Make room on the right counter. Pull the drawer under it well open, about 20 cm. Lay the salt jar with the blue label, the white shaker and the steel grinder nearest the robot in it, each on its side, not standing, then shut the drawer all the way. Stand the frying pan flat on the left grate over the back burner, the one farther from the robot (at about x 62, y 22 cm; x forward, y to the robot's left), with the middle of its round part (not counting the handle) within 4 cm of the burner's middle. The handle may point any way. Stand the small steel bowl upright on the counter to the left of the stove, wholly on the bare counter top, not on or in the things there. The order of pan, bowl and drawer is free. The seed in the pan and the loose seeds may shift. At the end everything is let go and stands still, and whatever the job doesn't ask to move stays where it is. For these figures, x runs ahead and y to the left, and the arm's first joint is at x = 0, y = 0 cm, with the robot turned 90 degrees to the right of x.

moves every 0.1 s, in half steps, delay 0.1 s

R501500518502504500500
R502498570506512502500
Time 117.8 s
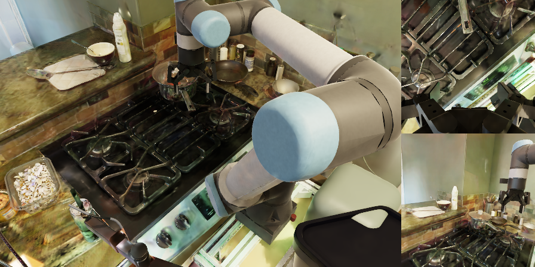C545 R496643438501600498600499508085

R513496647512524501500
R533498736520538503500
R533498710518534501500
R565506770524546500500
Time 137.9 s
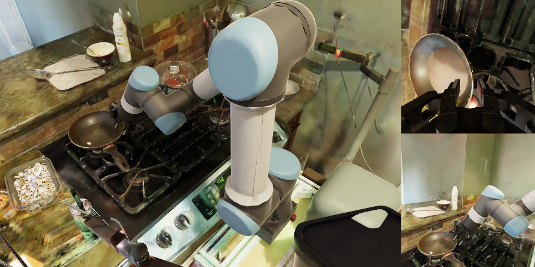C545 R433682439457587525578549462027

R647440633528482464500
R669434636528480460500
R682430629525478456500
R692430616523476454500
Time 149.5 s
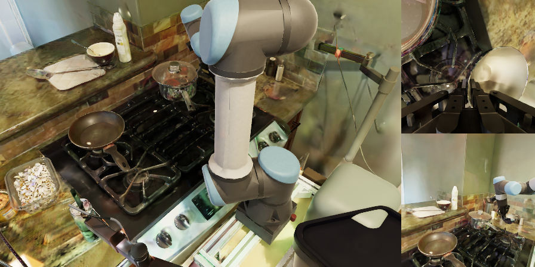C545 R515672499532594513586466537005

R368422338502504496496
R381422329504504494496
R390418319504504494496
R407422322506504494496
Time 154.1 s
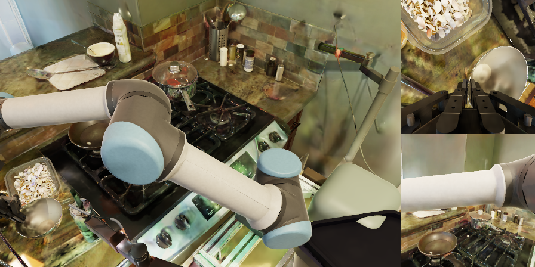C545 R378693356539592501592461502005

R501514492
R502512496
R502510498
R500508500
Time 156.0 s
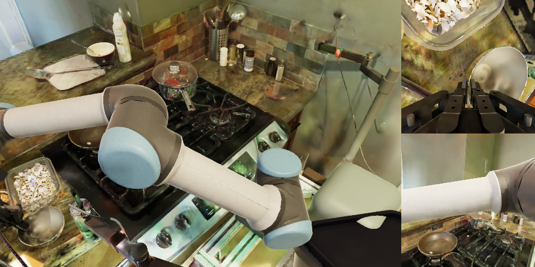C545 R378701354540592500592460502005

R502522502500500500523
R502516502500500500523
R502512502500500500523
R502508502500500500523
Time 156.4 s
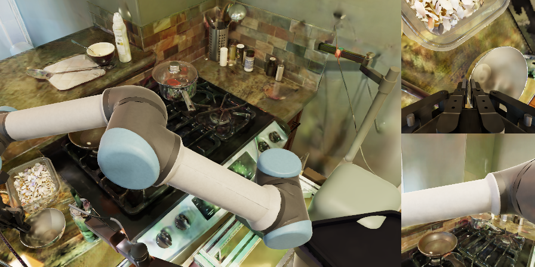C545 R378703354540592500592460502008

R502506502500500498517
R502504502
hold
hold
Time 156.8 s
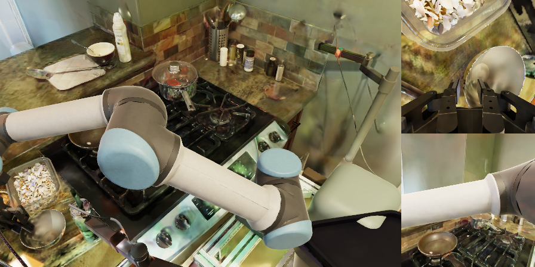C545 R378704354540592500592460502027

hold
hold
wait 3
R496490498
R492480499
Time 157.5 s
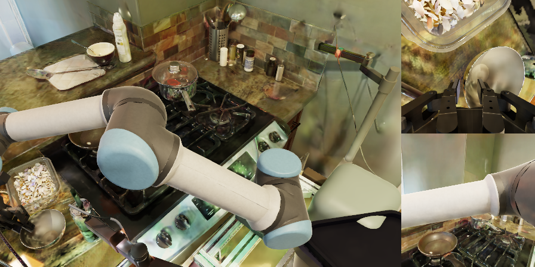C545 R378704354540591500591460502027

R488472499
R486464499
R486462499
R488460499
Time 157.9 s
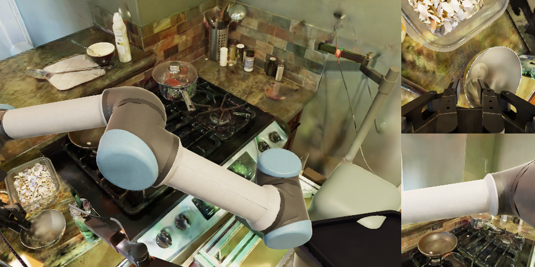C545 R377701354540591500591460502027

R490458499
R490458499
R494468498
R496478498
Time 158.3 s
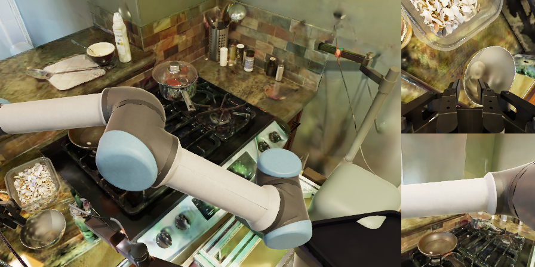C545 R375696355540592500591460502027

R498488498
R500494498
hold
hold
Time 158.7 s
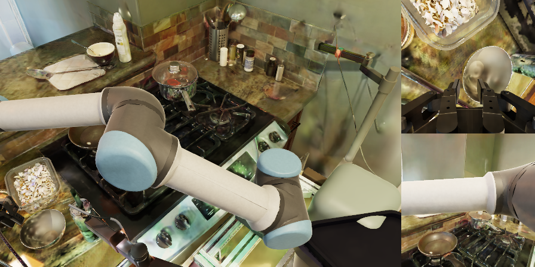C545 R375694355540591500591460502027

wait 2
R500498506502502502500
R502492530502508502500
R504484568502516502500
R509468618502528504500
R519454669502540504500
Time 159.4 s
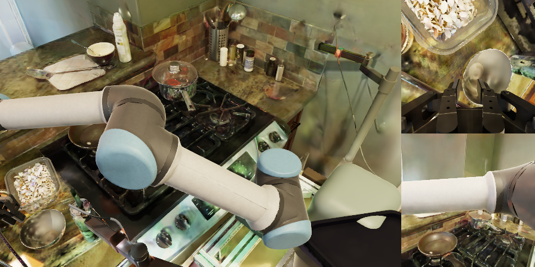C545 R375694356540592500592460500027

R536440718502554506500
R557430763502566506500
R552442713502554506500
R573436738502562506500
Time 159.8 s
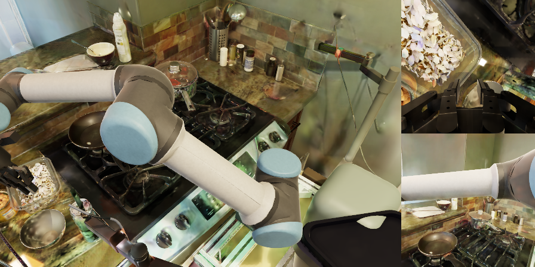C545 R378688381538592493590461480027

R603430760504572506500
R587442711502558504500
R623436741504572506500
R597452676502554504500
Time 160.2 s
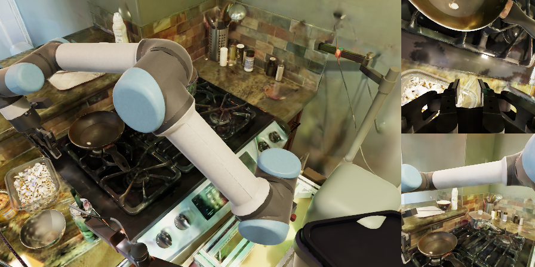C545 R388681410533593484582463457027

R637444710504568504500
R681438735504582506500
R656448693504568504500
R702444710504582504500
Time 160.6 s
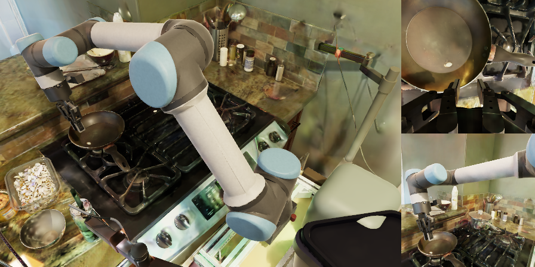C545 R400676432528594478570465438027

R656458650504562504500
R703456664504576504500
R658468620504558504500
R711464633504576504500
